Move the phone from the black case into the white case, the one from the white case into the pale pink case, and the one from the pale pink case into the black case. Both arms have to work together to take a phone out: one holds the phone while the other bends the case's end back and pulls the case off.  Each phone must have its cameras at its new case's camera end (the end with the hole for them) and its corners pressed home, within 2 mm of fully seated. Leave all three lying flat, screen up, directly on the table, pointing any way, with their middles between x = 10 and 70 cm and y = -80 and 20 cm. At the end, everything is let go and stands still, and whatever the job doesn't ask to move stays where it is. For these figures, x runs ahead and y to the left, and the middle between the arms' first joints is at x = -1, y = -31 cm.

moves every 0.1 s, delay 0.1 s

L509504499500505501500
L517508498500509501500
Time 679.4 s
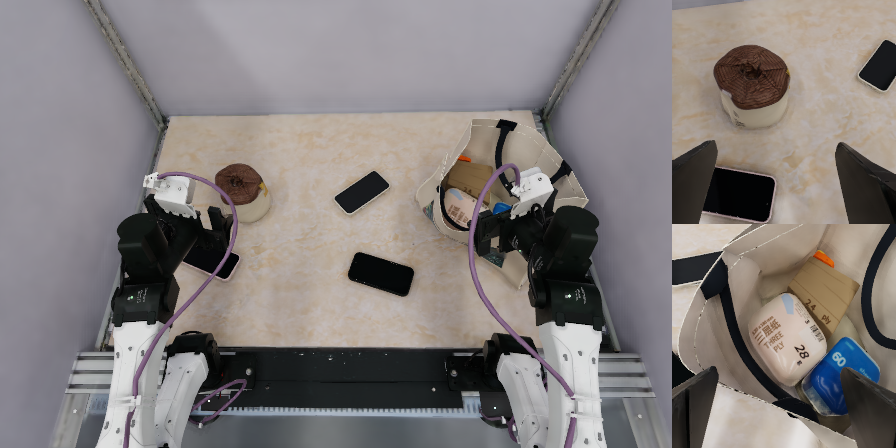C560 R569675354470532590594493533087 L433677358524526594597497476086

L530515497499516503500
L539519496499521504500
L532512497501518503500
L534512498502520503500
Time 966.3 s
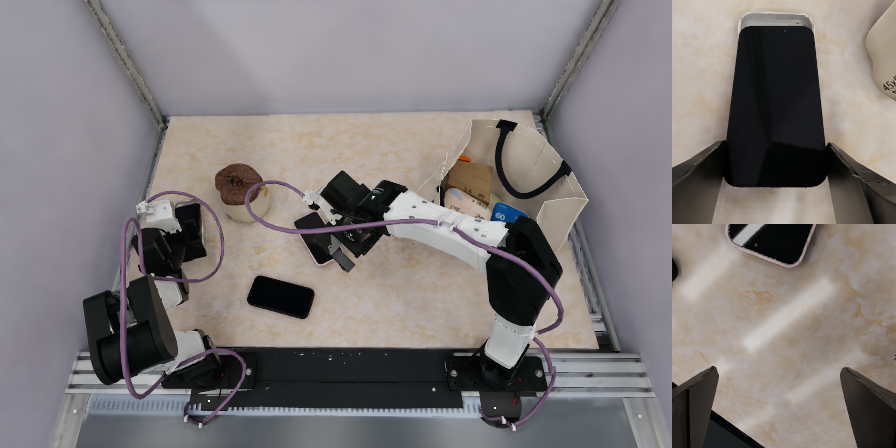C560 R504712351472594522564501577086 L398727370482546587598497522071

L499497502495499501490
L499499501497500501490
hold
hold
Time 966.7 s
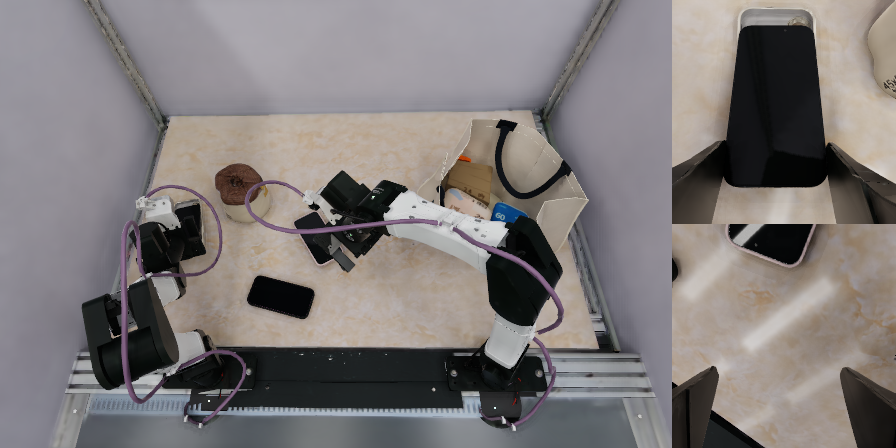C560 R504712351472594522564501577086 L398727370483550585597497522071

hold
hold
hold
hold
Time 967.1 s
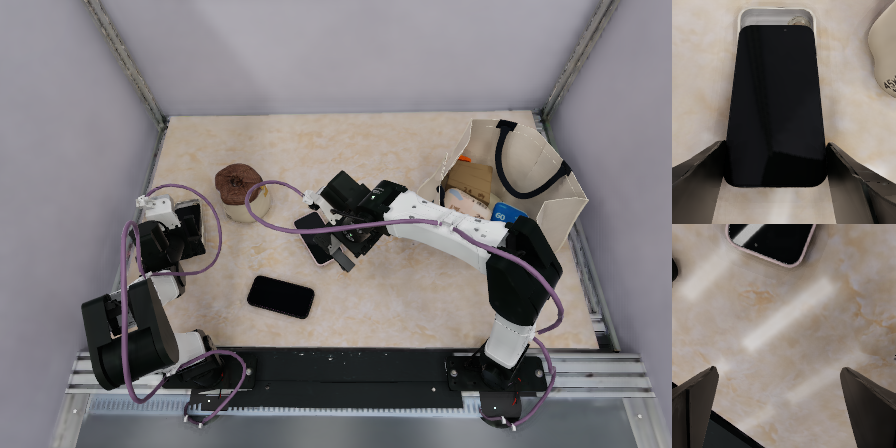C560 R504712351472594522564501577086 L398727370483550585598497522071

hold
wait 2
L500499501
hold
L500499502
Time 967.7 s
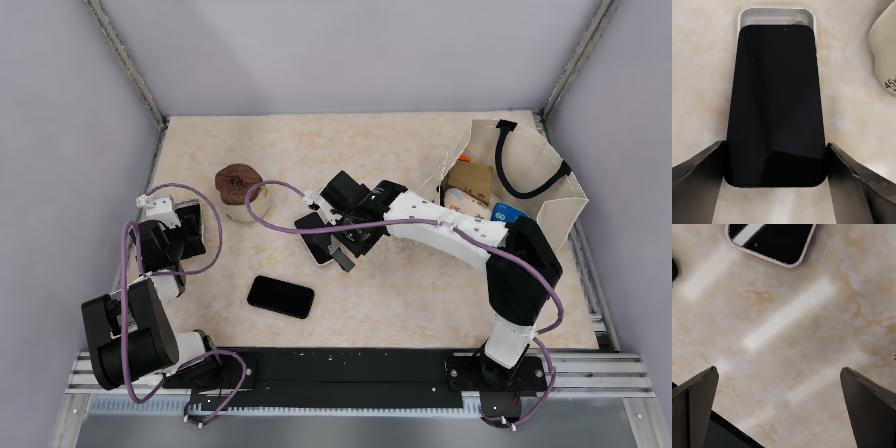C560 R504712351472594522564501577086 L398727370483551584598498522071

L499499502
L499499505
L498499508
L497499511
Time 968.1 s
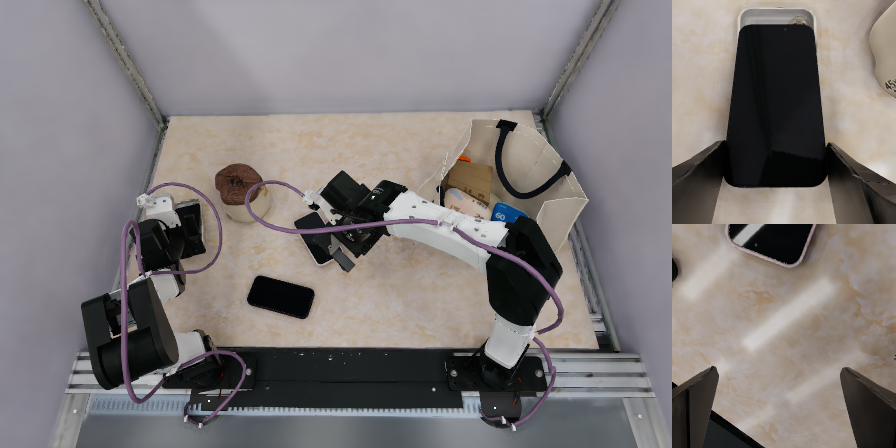C560 R504712351472594522564501577086 L398727371482551584598498522072

L497499512
L497498512
L497496513
L497496513504500501490
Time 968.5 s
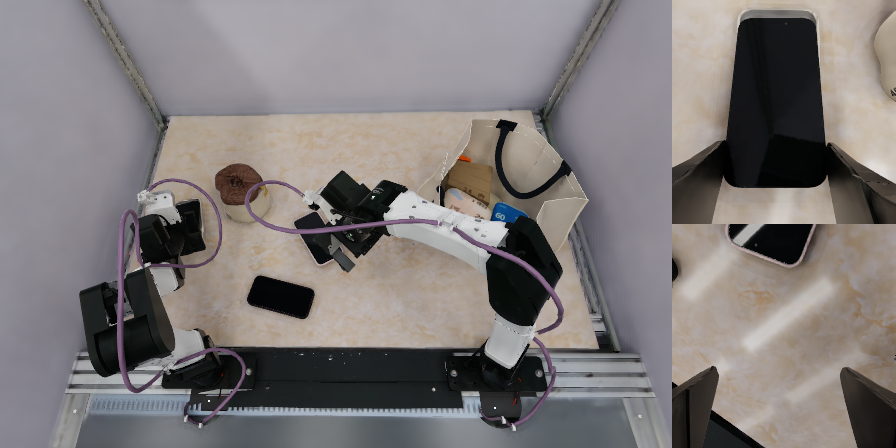C560 R504712351472594522564501577086 L397728373482553583598498522072

L497496514505500501490
L497497513506499501490
L497498513506499501490
L498499511507499501490
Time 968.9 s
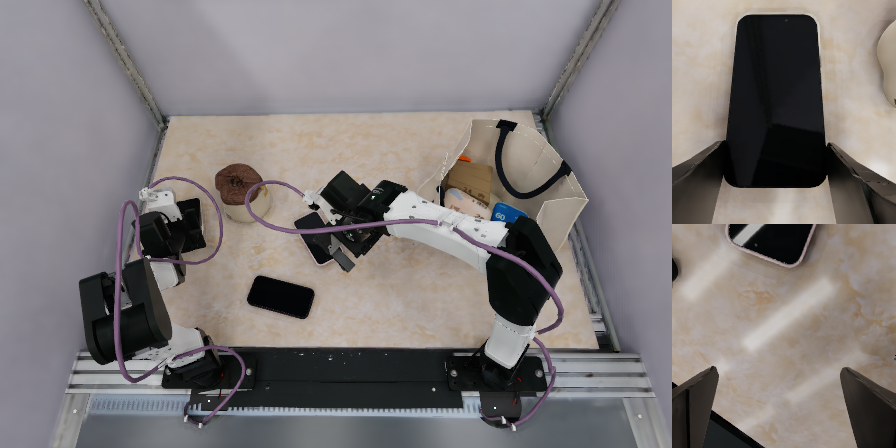C560 R504712351472594522564501577086 L397729375482553583598499522071

L498500510508499501490
L498500509509500501490
L499501507509500501490
L499500506507500500490
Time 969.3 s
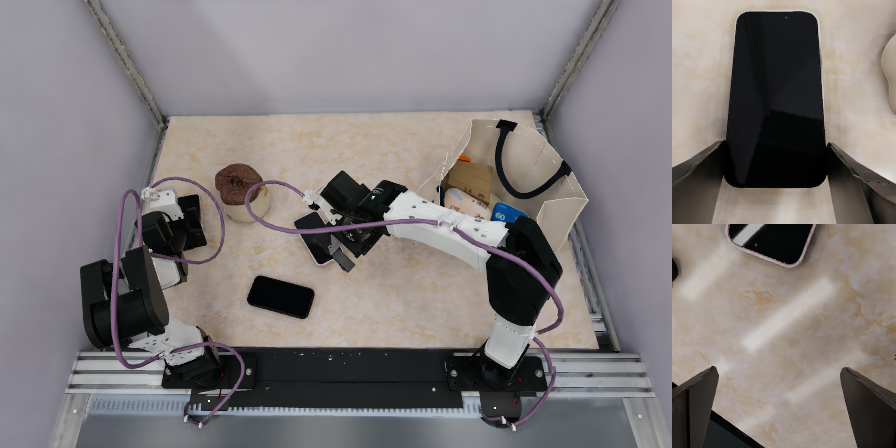C560 R504712351472594522564501577086 L396730378481550585598500522072

L500498506506500500490
L500497504505500499490
L501496503504500499490
L501496502504500499490
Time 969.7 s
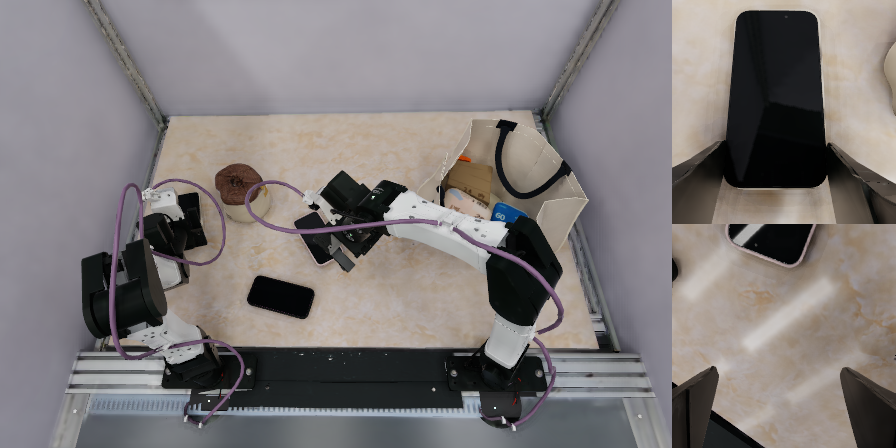C560 R504712351472594522564501577086 L395731379481547586598500522071

L501496502503500499490
L501496502504500499490
L501496502504500499490
L501496502503500499490
L501497501503500499490
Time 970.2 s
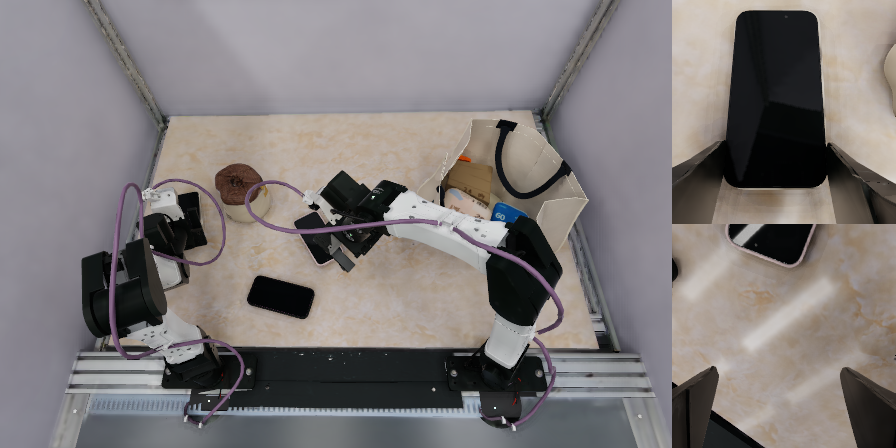C560 R504712351472594522564501577086 L395731379481547586598500522071

L502497501
L501497501
L501497502
L501497502
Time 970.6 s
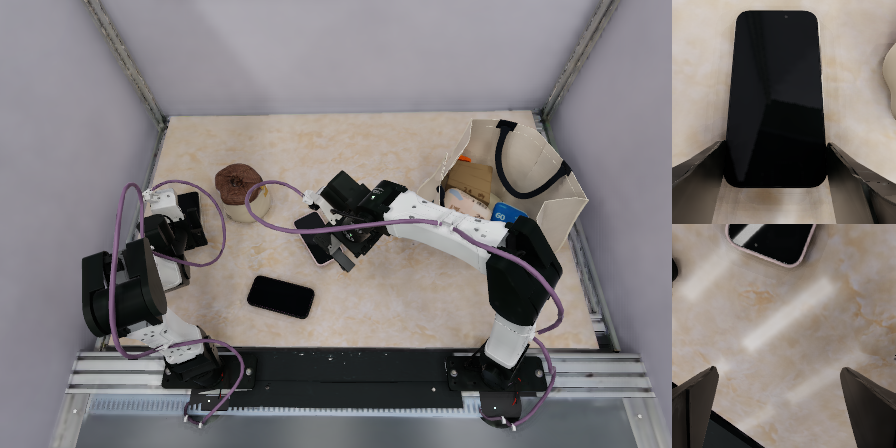C560 R504712351472594522564501577086 L396731379480546587597499522072

L501497502
L500498501
hold
hold
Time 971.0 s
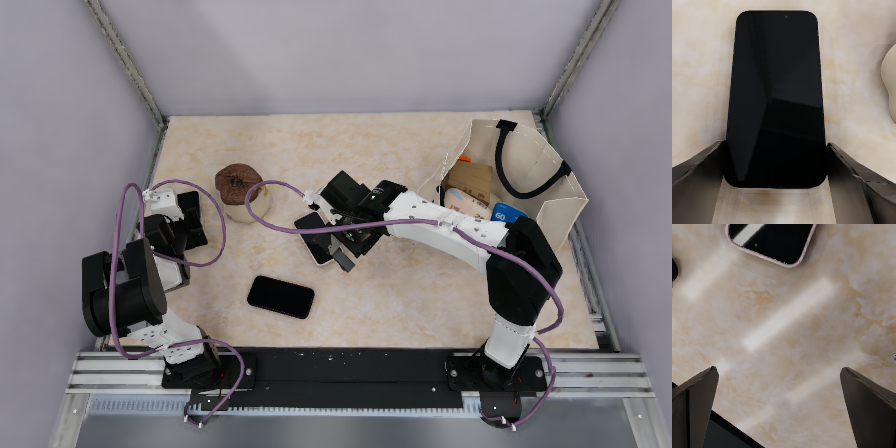C560 R504712351472594522564501577086 L396731379481545587597499522071

hold
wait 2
L500500501
L499502501
L499503501
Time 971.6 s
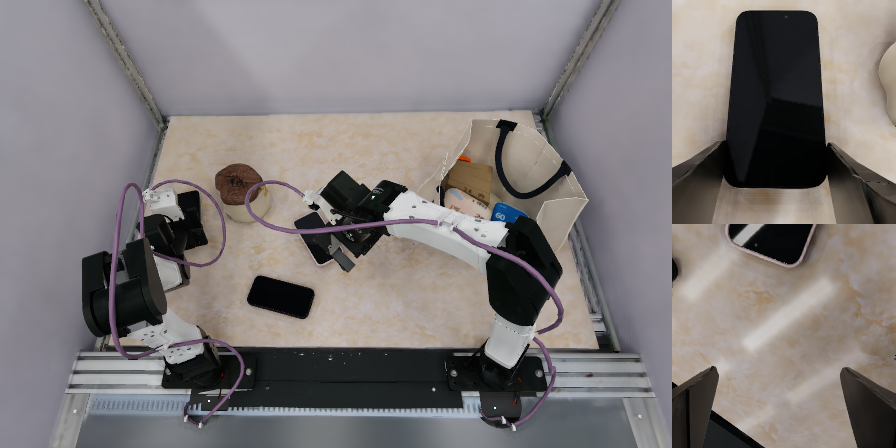C560 R504712351472594522564501577086 L396731379481545587598498522071

L498504500
L499504500
L499503499
L499503499
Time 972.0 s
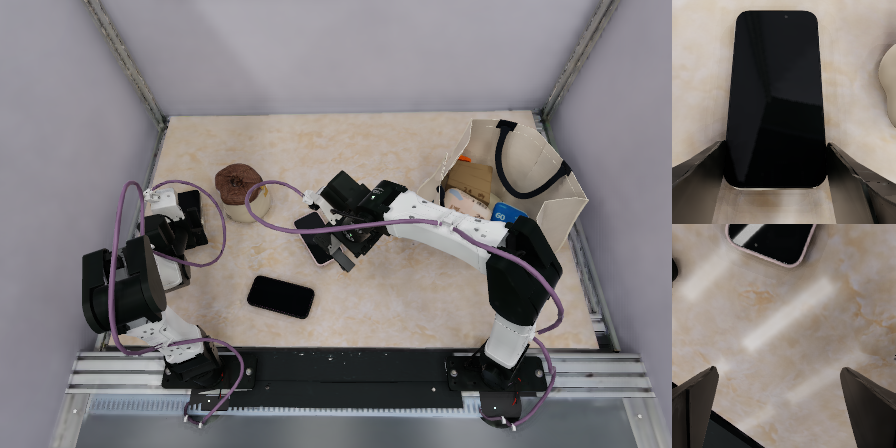C560 R504712351472594522564501577086 L396731380482544588598498521071

L499502499
L499503498
L499503498
L499503498
L499502498
L499501499
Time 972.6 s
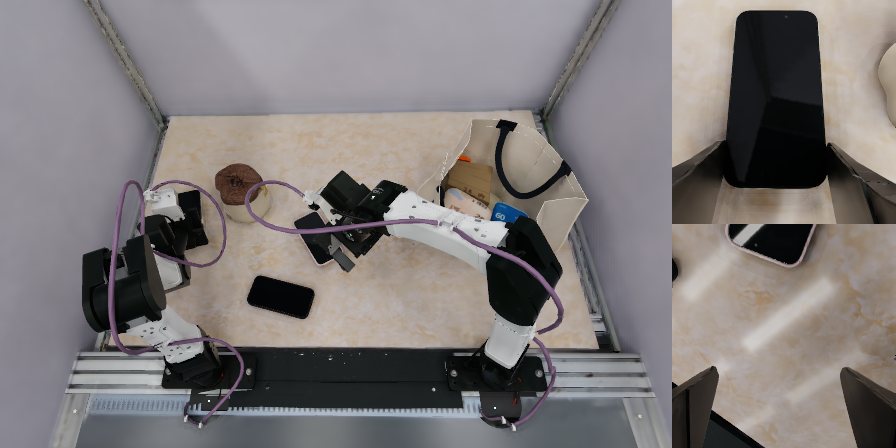C560 R504712351472594522564501577086 L396731380482544588598498521071

hold
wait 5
L500501499499499500516
L500501499499500500516
L500501499499499500514
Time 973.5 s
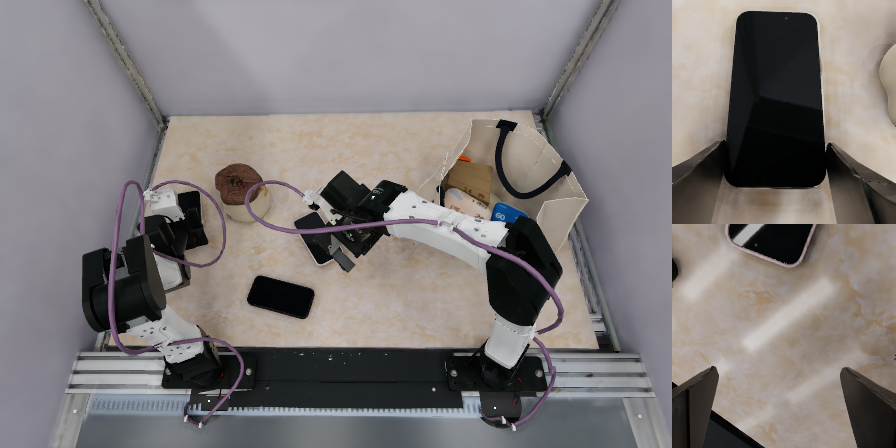C560 R504712351472594522564501577086 L396731380482544588598498521079

L500502499
L500502499
L500502499
L500502499
L500492500
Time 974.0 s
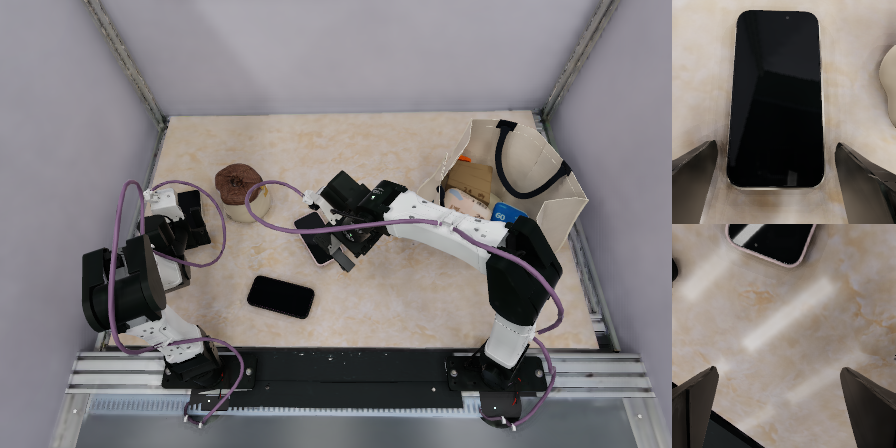C560 R504712351472594522564501577086 L396731380481544588598498522086

L500482500498500499500
L499481507492500498500
L497483514486500497500
L497497518478501496500
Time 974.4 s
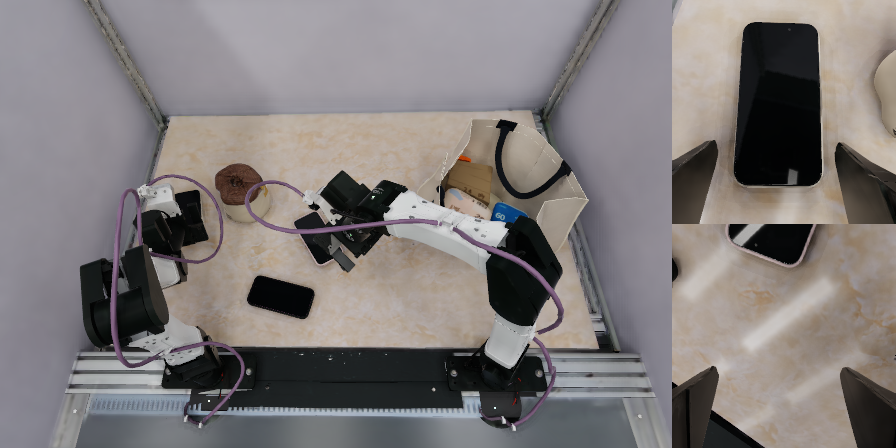C560 R504712351472594522564501577086 L395725382481545587597499522086

L500512512471501494500
L502522507466501493460
L502527504464501493460
L502524502465501493460
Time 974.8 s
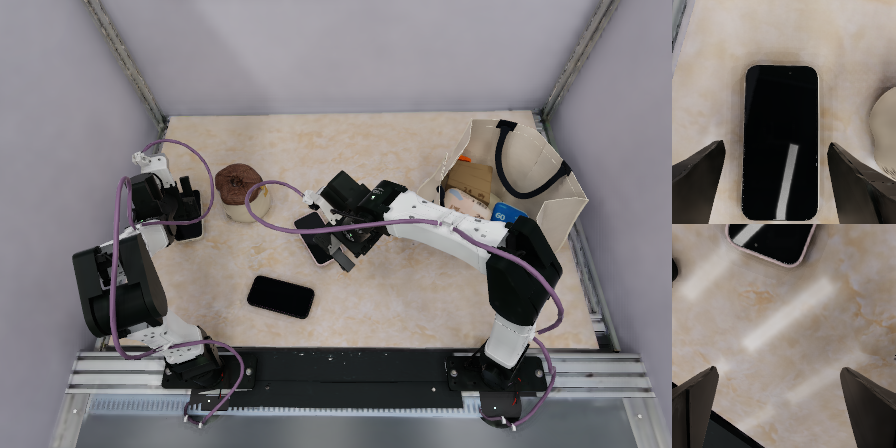C560 R504712351472594522564501577086 L392721391483560578598499522061

L502521500466501494487
L504528493473501495492
L506533487479501496500
L507535483485501497500
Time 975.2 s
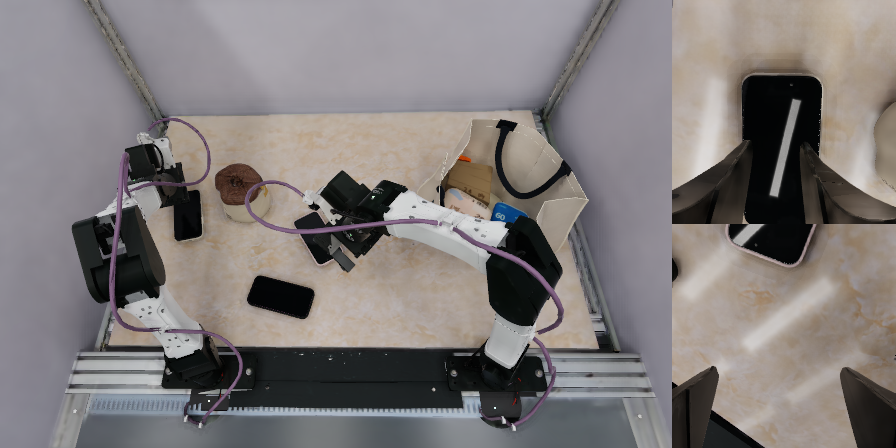C560 R504712351472594522564501577086 L391724396486577562598500522036

L505529487490501498500
L504523492494501500500
L503518494495501500500
L503519494496501500500
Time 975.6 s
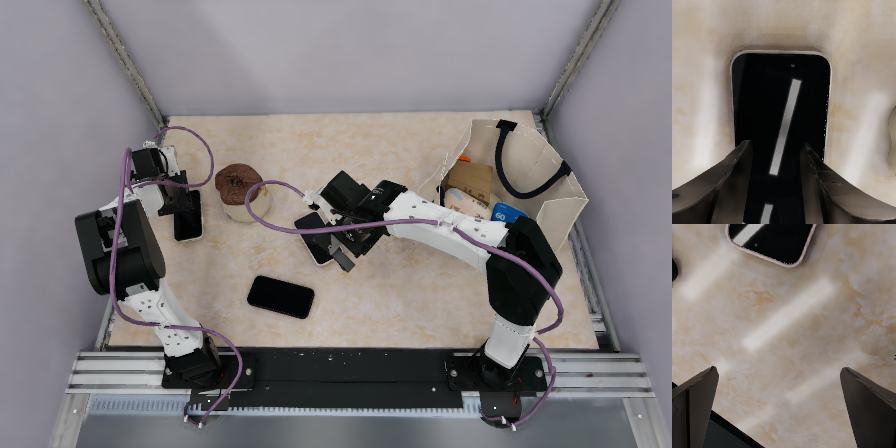C560 R504712351472594522564501577086 L392730394487582555597500522036

L503519496497501500500
L503517496497502500500
L503518496497502500500
L503518497497502500500
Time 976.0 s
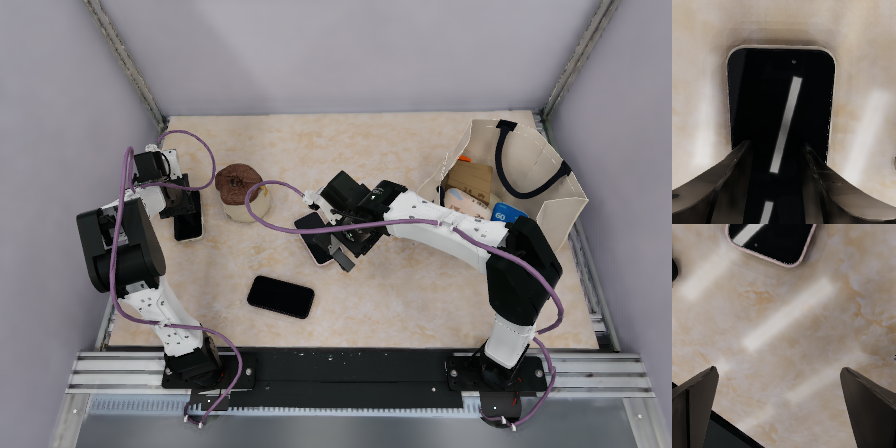C560 R504712351472594522564501577086 L392732393487583555597500522036

L503519495497501500500
L504518494496501499500
L504518492495501499500
L505518491494501499500
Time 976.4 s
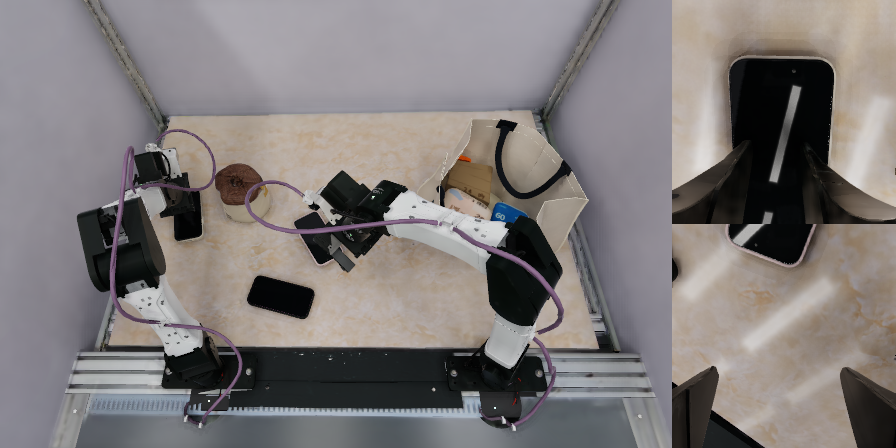C560 R504712351472594522564501577086 L392732395487581557597501522036

L505518491494501499500
L505518490494501499500
L505518490494501499500
L505517489494501498500
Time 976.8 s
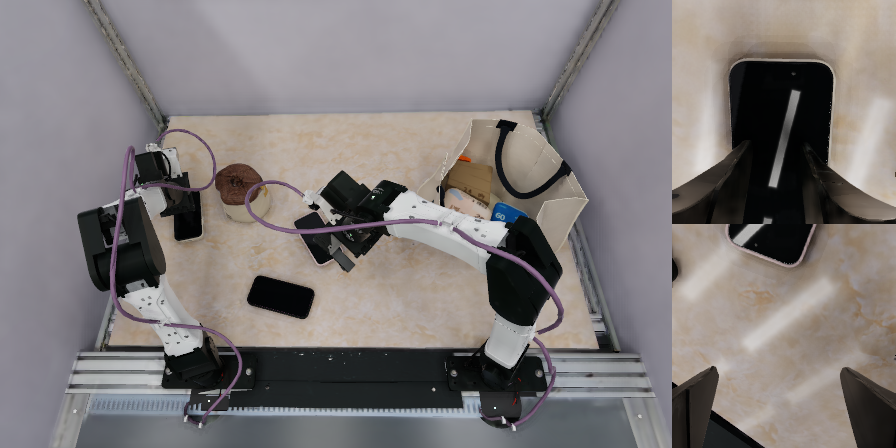C560 R504712351472594522564501577086 L392733395486581557598501522036

L505516489494501498500
L505515489494501498500
L504512489495501498500
L504512489495501498500
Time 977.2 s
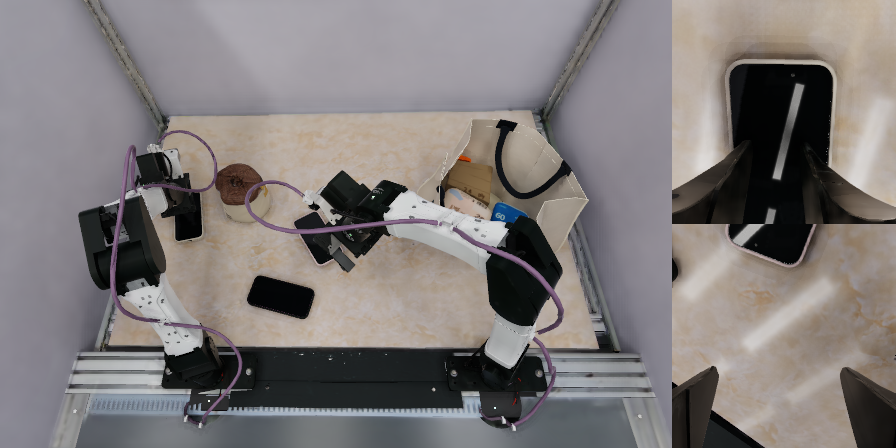C560 R504712351472594522564501577086 L392734395486581557598501522036

L504512489494501498500
L505512489494501498500
L504512489494501498500
L504512489494501498500
L504512489494501498500
L504512489494501498500
L504512489494501498500
L504512489494501498500
L504501489494501498500
L504490489494501498500
L504477489494501498500
L504463491495501498500
L504449486
L504433486502499500500
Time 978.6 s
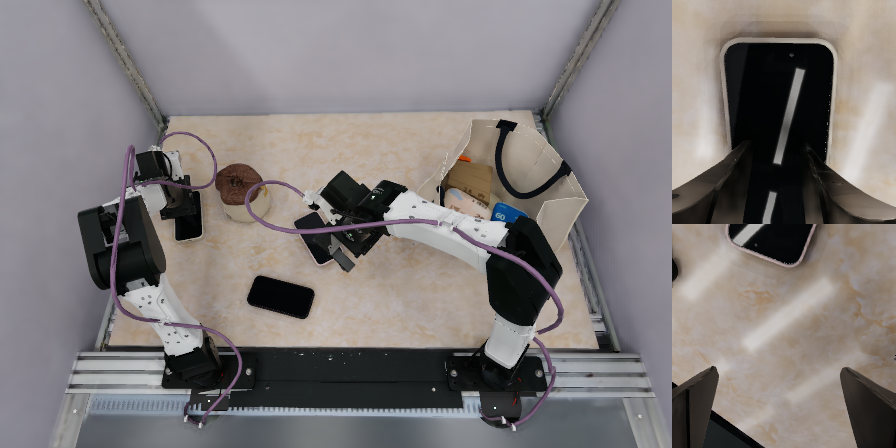C560 R504712351472594522564501577086 L393734391489586550598501521036

L505435479506498501500
L506444472508497502500
L508461464507496502500
L507477467504497501500
